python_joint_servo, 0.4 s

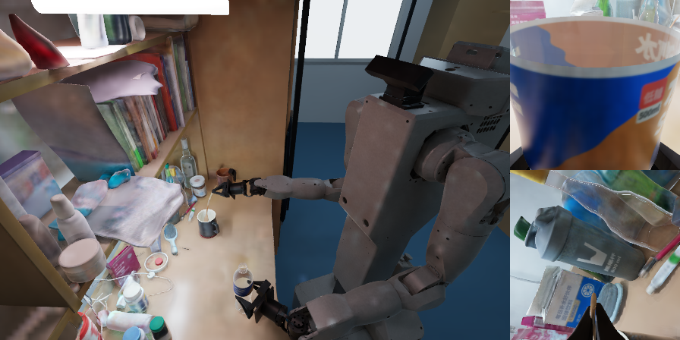R joints 10 -6 -15 107 -70 1 -24, 568 -448 180, 88 -41 -23, -38 -35 -85, 2. L joints -5 3 -3 -91 -1 -2 51, 558 40 115, 58 -81 -8, -81 -58 0, 63. Torso joints -240. Base. Camera 668 500 943, -25 -79 -56, -95 31 0
right.servo_j([0.182, -0.096, -0.260, 1.861, -1.220, 0.017, -0.419])
right.gripper.move(0.002)
left.servo_j([-0.086, 0.053, -0.061, -1.583, -0.024, -0.028, 0.886])
left.gripper.move(0.063)
torso.move(-0.240)
base.move(0.000, 0.000, 0.000)

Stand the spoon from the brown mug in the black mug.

right.servo_j([0.183, -0.091, -0.254, 1.824, -1.212, 0.039, -0.383])
right.gripper.move(0.000)
left.gripper.move(0.022)
